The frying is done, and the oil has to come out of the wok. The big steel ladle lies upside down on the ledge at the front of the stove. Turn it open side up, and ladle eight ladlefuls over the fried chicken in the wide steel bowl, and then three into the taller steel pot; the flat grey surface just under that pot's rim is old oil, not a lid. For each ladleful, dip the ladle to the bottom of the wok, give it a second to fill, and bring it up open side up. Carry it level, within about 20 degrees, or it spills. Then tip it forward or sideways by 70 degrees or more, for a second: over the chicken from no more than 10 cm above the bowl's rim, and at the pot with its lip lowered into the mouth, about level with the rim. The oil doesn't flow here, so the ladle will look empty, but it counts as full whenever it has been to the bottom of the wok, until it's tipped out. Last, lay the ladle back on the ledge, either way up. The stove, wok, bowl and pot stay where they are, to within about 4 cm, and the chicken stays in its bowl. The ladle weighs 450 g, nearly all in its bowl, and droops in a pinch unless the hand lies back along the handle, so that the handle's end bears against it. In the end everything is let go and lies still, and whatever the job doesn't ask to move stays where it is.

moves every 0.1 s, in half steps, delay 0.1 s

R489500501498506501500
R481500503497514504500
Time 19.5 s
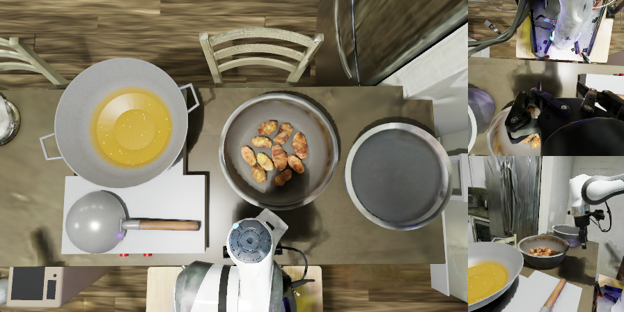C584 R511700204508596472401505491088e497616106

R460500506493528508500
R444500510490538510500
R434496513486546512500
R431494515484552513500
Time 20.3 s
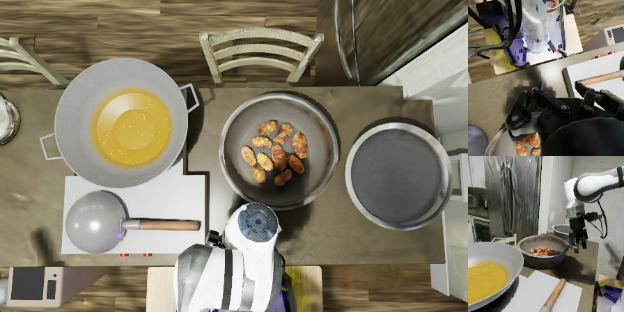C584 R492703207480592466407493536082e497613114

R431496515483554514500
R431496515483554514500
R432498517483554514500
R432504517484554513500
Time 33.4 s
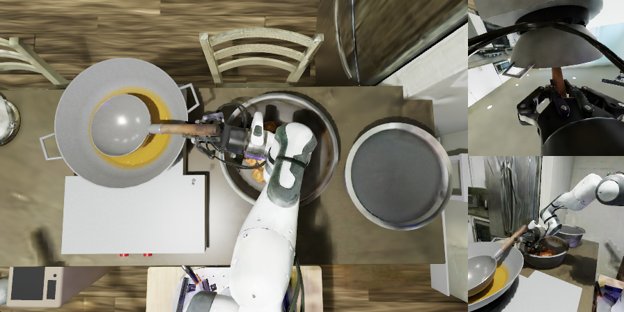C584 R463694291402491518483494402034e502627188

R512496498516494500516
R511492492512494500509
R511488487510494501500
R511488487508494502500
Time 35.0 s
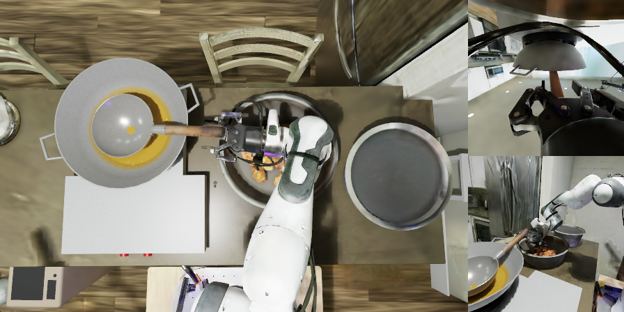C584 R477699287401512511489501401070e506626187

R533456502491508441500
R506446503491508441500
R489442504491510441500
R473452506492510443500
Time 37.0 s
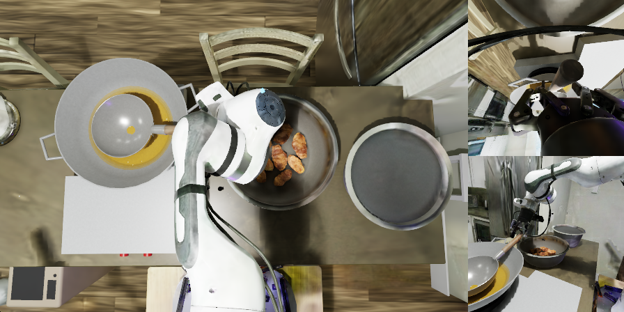C584 R469698289449586504490499401070e495616169

R496506505502510499500
R496504505502510499500
R496504505502510499500
R496504500502508499500
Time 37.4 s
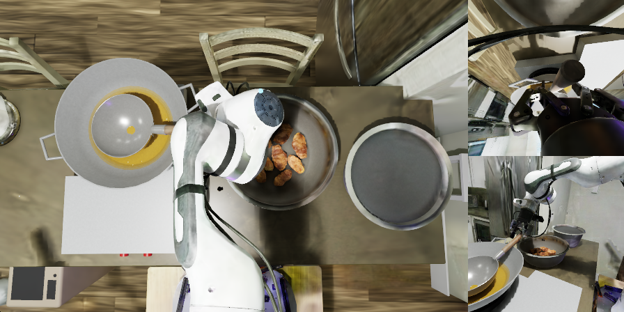C584 R469699290450586505488499401070e495616169

R496502497
R500498496
R502494495
R502492495
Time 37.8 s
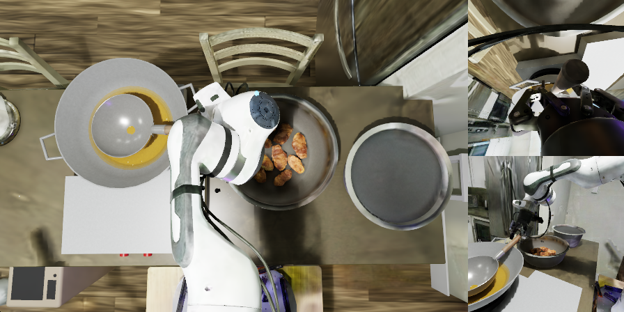C584 R468700290451587507486500401070e494616169

R502492495
R498496496
hold
hold
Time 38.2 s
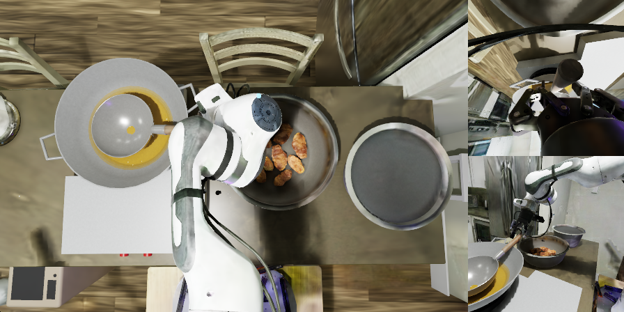C584 R468699289450586507485500401070e495615168

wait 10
R499508503502496504500
R496516502503494505500
R496518500503492505493
R496518500503492505493
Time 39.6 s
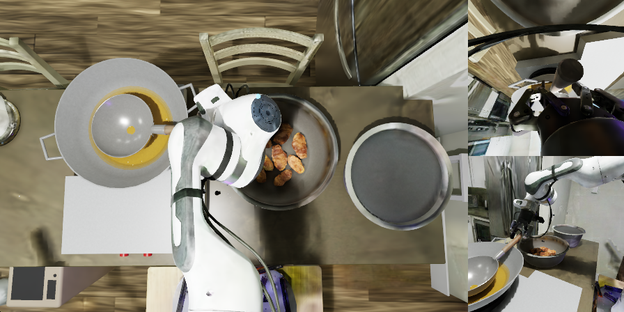C584 R468700289449586507487500401065e495615168

R498514501503494505487
R499508503503494505492
R501504502503496505494
R502502504503496505500
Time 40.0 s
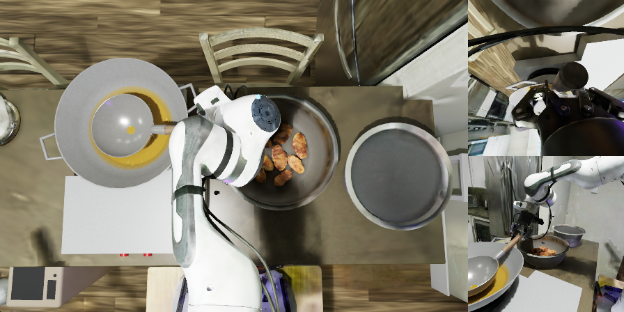C584 R467701289449586506488500401055e494616169

R504502503502496504460
R504502503502496504460
R504502503502498504460
R501502502501498502460
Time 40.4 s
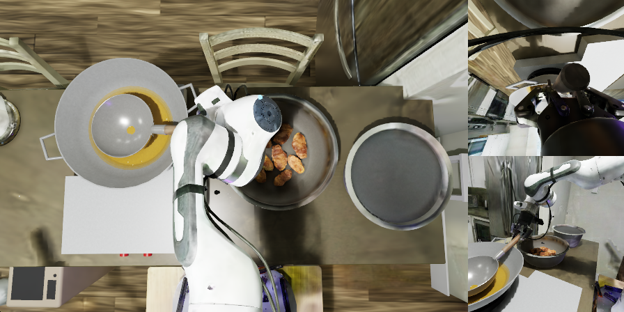C584 R467701289447585507489501401031e495616169

R499500498501498502468
R499500498500498500470
R499500498500500500470
R499500498498500501470
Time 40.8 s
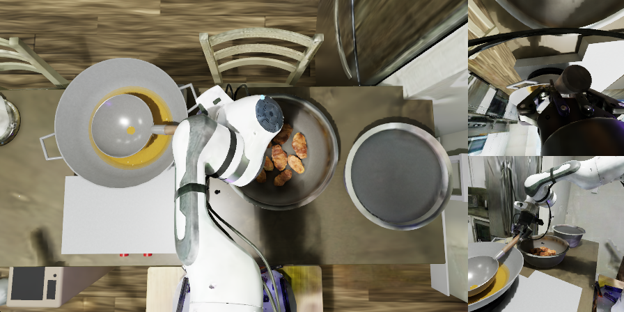C584 R467701289447585507489501401031e495616169

hold
hold
hold
hold
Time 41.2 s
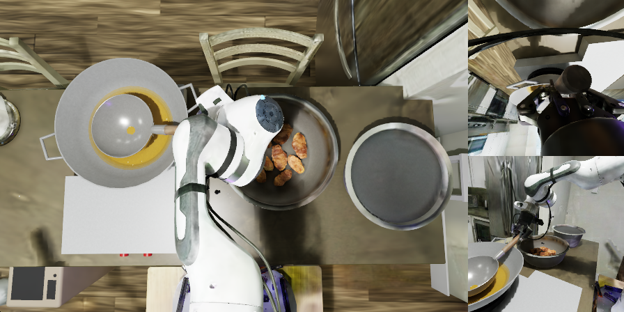C584 R467701289447584507489501401031e495616169

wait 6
R500476491500506500490
R500454484499512503490
R501416468501526506490
R502380453504540507490
R500364443507552508490
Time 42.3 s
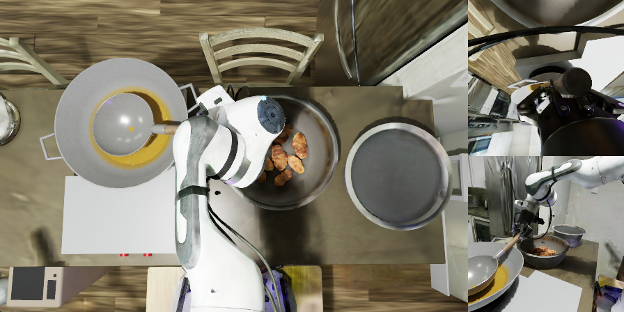C584 R467696288446584509481498402031e496614164

R500362438509558509490
R496372443513560511490
R497384449515560510490
R502402458515560510490
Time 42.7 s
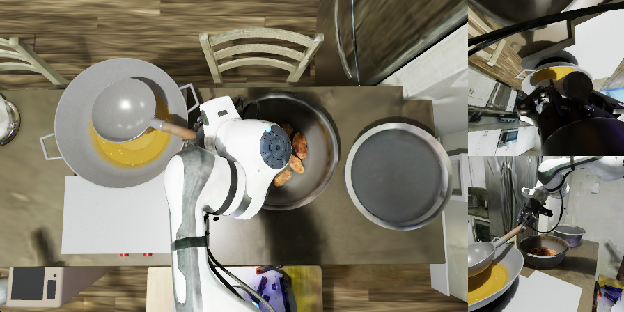C584 R467679282448581527453499412031e500610146

R505414463516562509490
R508424468516562507490
R509430470516562505490
R509432470515562503490
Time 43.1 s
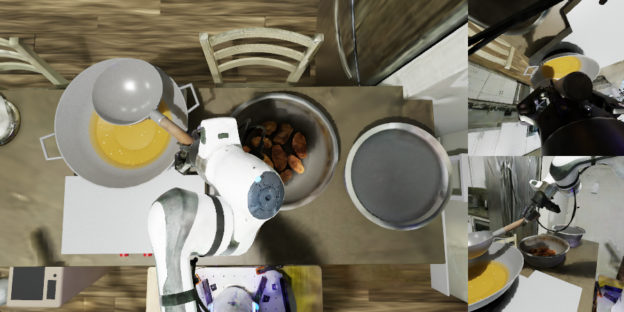C584 R467672279456579542430499429031e500610132

R511430471515562503490
R513434470514562501490
R516438471516564500490
R518448467515564499490
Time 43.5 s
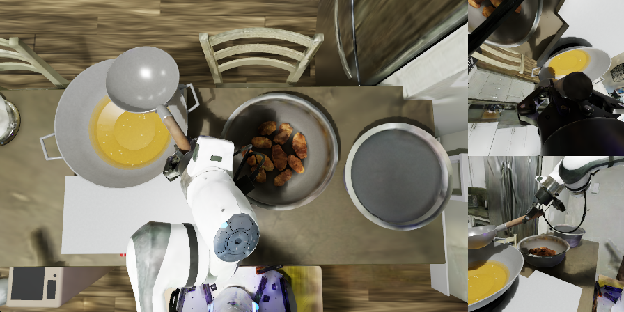C584 R467668275468579552414499449031e497611123

R518456467517562498490
R521464463517562498490
R524470461519562497490
R527476458519562497490
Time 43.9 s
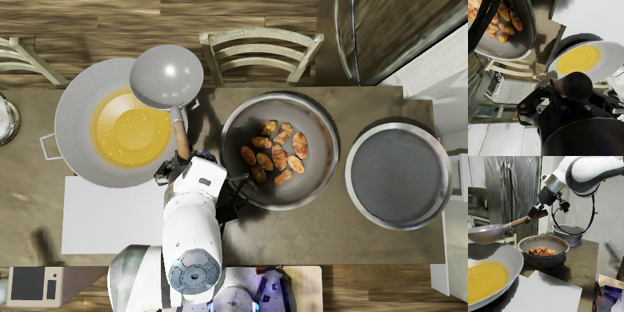C584 R468668271485580558403500475031e489614115

R534484454518562495490
R544498451515564494490
R552508449514566492490
R546518447514564492490
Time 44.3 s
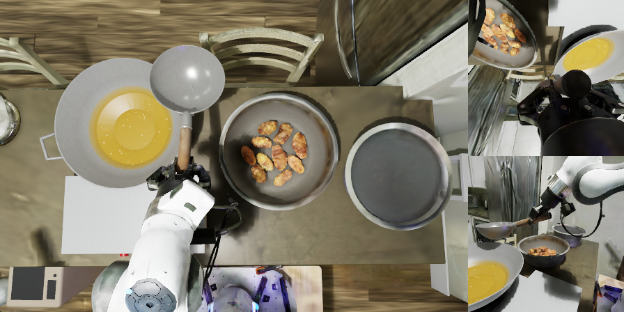C584 R470670265503579561400500504031e478619107

R539526447511562492490
R534540449509560488490
R532552450507560484490
R531554458507554480490
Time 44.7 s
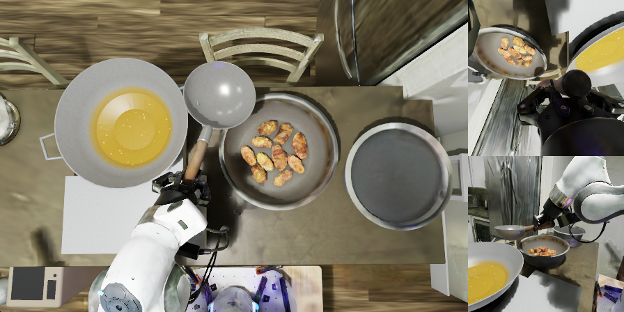C584 R473680258522580556406503534031e466625103

R530550463510550476490
R543532465509546470490
R556518465506542465490e426556490
R567500456492532461490e444544494
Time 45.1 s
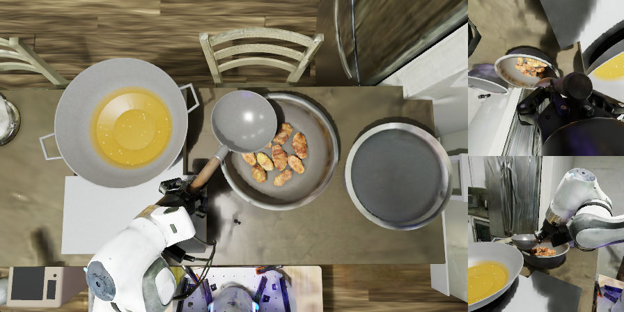C584 R477695251542580544417514555031e456630103

R573482455486520458490
R570456461480506456490
R562440468476494456490
R553430476474486457490
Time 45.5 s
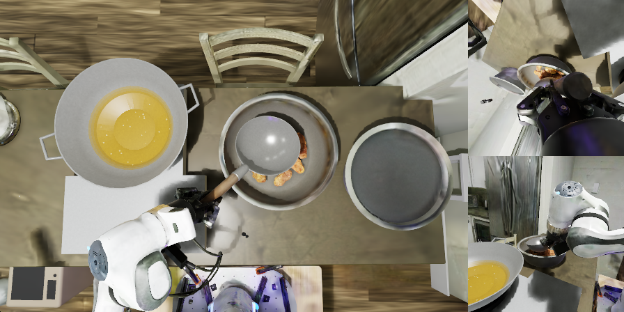C584 R488699242558577527426536556031e452632104

R547428481471482456490
R531434494483486466490
R527434499482484467490
R523436501477484462490
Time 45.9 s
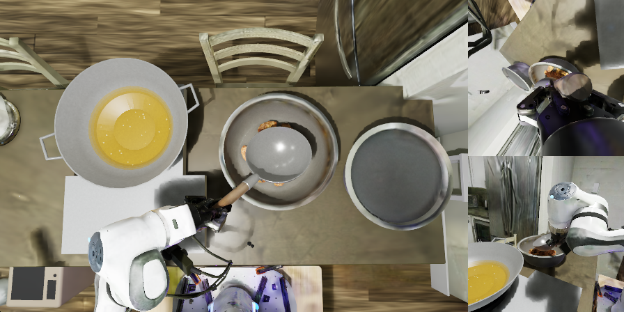C584 R493696237566573518429554544031e451632105

R517440506484486467490
R515442510482486467490
R515440510477484462490
R516438509472482458490
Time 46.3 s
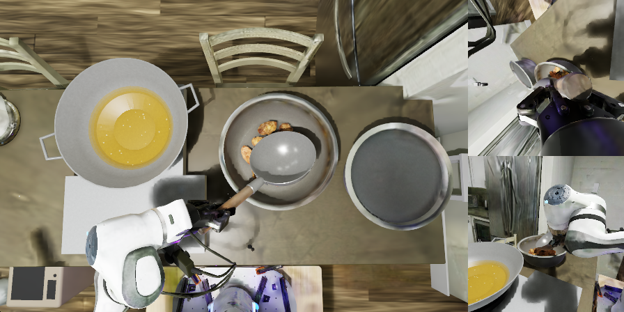C584 R496694235574566512434568531031e450632107

R516438512470480455490
R512440514470480453490
R510440515469480451490
R507442517470480450490
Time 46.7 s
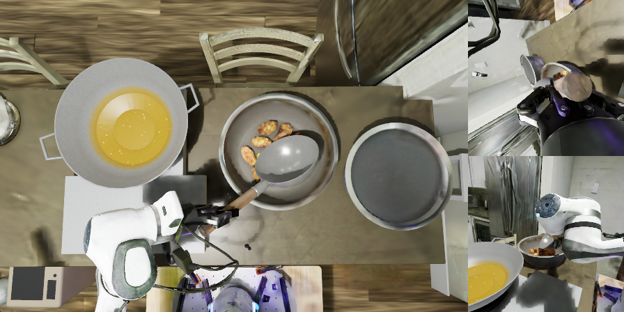C584 R499692234585552507448585508031e448632111

R505442518472480449490
R501444518477482453490
R498446517482486460490
R496446518490490469490
